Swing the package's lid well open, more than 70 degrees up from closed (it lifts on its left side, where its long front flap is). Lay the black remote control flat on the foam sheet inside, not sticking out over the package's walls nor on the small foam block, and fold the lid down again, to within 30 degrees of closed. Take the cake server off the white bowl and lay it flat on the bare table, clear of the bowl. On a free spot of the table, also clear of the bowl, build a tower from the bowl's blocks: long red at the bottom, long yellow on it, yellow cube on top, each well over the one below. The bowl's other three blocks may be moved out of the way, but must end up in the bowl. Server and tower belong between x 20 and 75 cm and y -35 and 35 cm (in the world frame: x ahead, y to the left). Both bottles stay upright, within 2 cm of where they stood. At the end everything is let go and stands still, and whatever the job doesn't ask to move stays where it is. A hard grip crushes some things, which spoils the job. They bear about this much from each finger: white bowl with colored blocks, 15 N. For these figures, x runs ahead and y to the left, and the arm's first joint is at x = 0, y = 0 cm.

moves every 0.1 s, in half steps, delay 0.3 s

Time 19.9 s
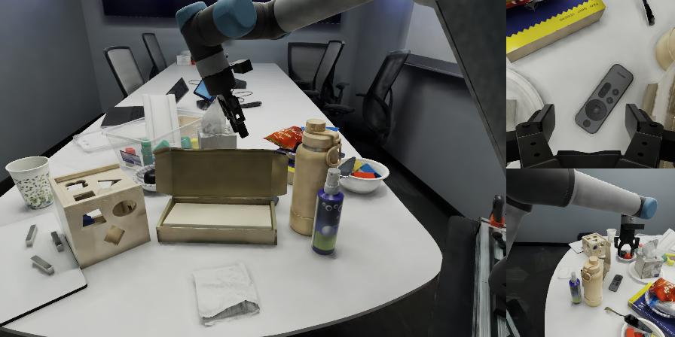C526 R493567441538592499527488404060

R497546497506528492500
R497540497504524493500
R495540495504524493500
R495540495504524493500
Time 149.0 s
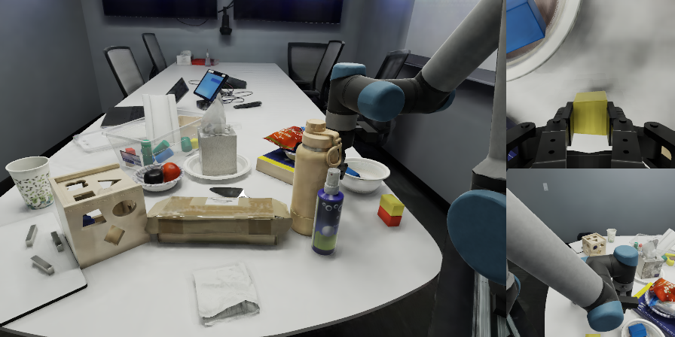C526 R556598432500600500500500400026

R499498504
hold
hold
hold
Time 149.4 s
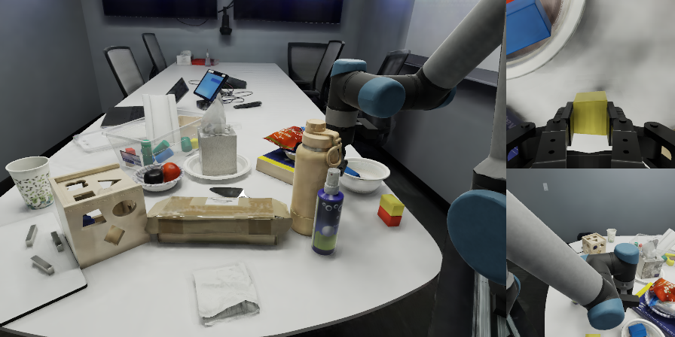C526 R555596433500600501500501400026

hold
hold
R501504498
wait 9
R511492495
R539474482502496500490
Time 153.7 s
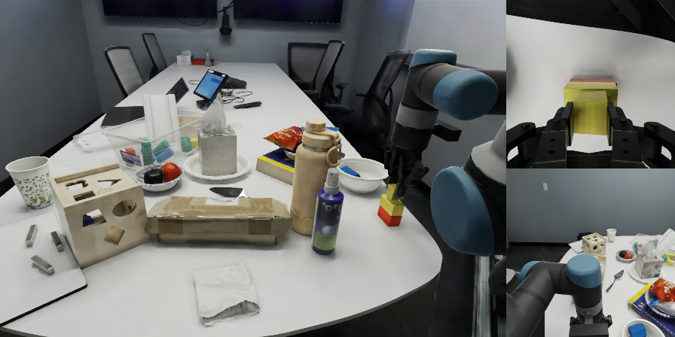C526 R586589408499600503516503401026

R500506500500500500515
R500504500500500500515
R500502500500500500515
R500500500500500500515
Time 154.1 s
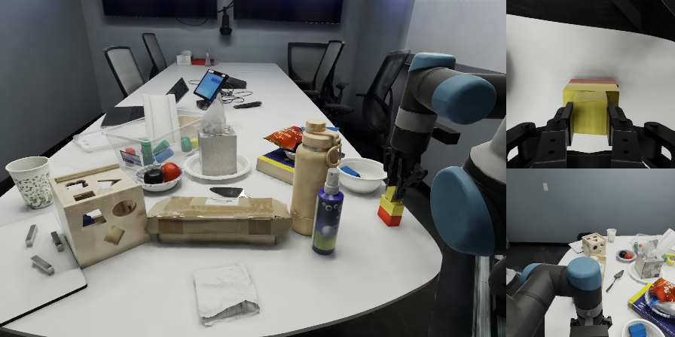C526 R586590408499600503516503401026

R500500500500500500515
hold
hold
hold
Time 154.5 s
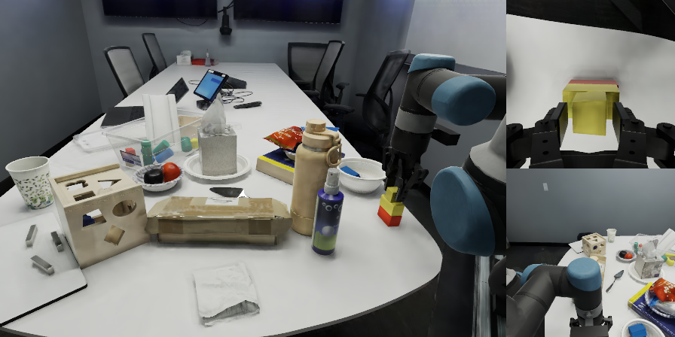C526 R586591408499600503516503401040

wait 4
R500488500
R500476500
R500454500
R500434502
R500442502
R501456504
R501472504
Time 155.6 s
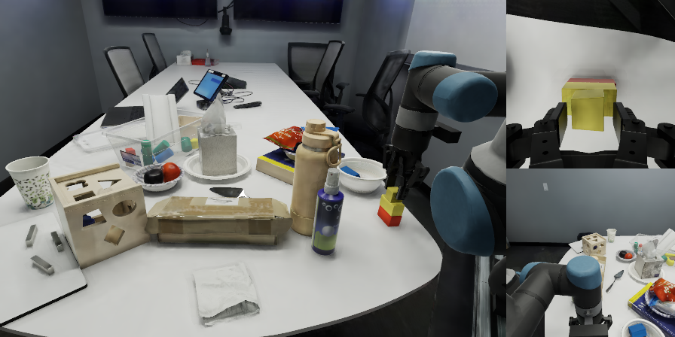C526 R586588408499600502516502401040

R501484504
R501490504
R501494504
R501496504
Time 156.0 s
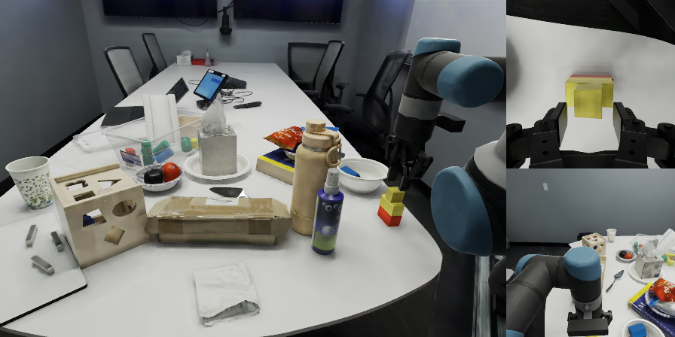C526 R586583408498600502516502401040

R501498504
hold
hold
hold
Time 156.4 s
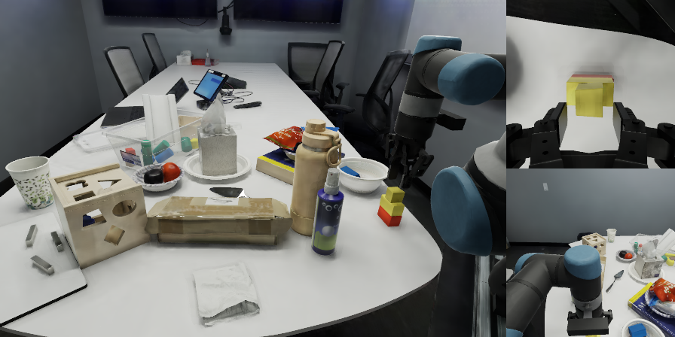C526 R587582408499600503516503401040

hold
R505464486500500500540
R509426471500500500540
R517390459500500500540
R521366450500500500540
R516392457500500500536
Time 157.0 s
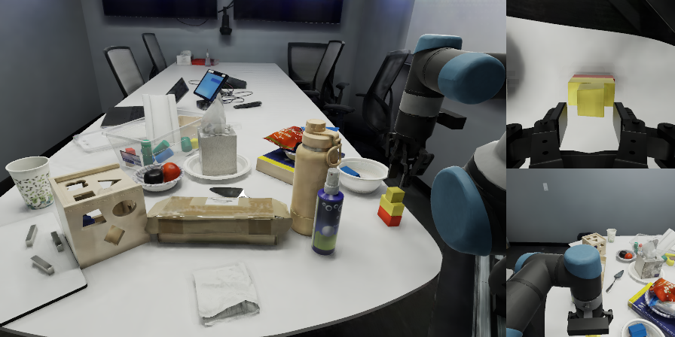C526 R587580407499600503516503401040

R511424468500500500521
R505456480500500500506
R501478489500500500505
R501490494
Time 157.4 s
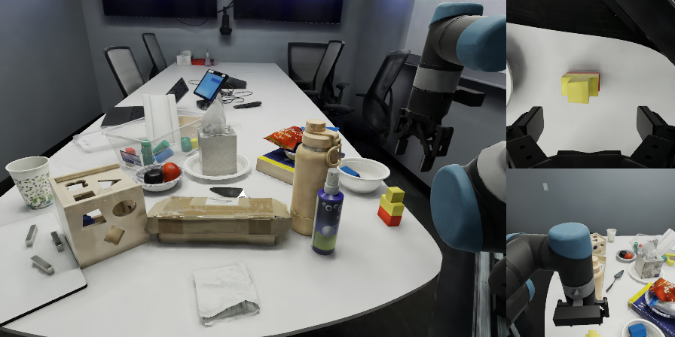C526 R589566403499600503516503401080

R501496496
hold
hold
hold
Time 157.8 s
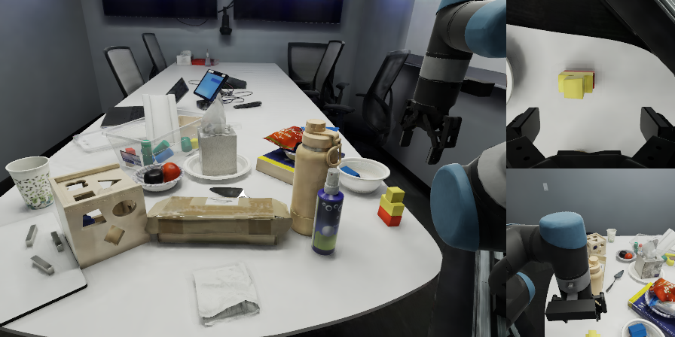C526 R589563401499600503516503401085

hold
hold
hold
hold
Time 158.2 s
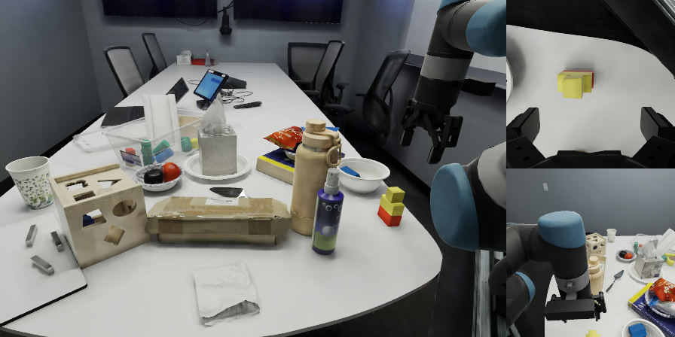C526 R590563401499600503516503401085

hold
hold
hold
hold
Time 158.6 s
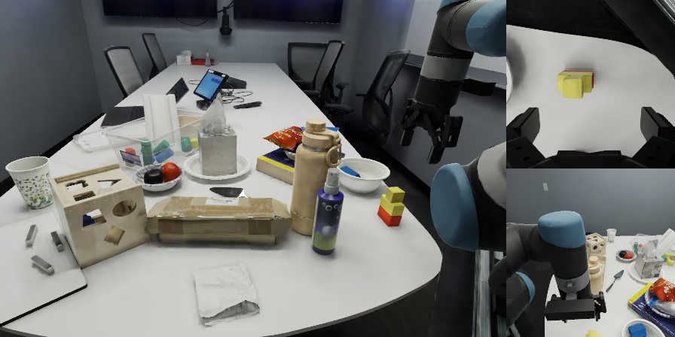C526 R590563401499600503516503401085

hold
hold
hold
hold
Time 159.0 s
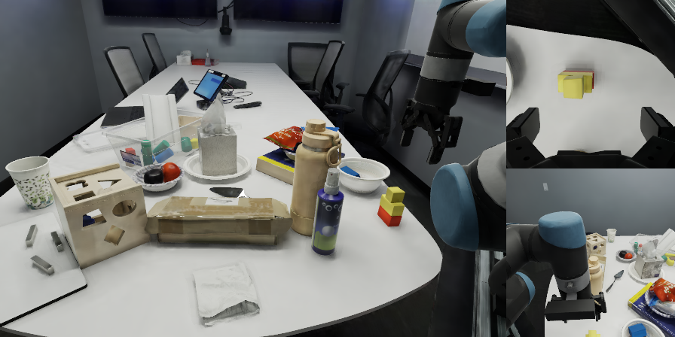C526 R590563401499600503516503401085

done
